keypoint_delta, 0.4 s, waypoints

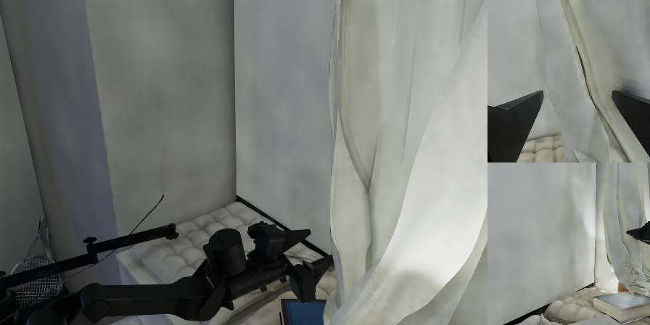R 141 515 721, 91 -19 38, 39 -1 -92, 86. Camera 864, 0 42 91, 100 0 0

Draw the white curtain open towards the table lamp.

R516501483505497494499497492
